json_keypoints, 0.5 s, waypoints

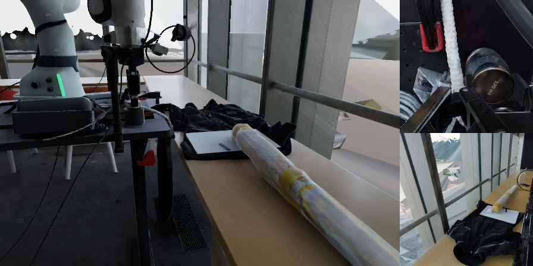R 240 -204 180, -1 2 -100, 4 -100 -2, 49. Camera 243 -1041 357, 23 92 -32, 97 -24 1
{"arm": {"points": [241.0, -206.3, 300.0, 238.6, -169.4, 180.7, 241.4, -238.3, 179.3]}}

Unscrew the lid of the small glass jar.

{"arm": {"points": [237.5, -201.5, 281.8, 232.6, -183.9, 162.3, 233.3, -213.1, 161.5]}}
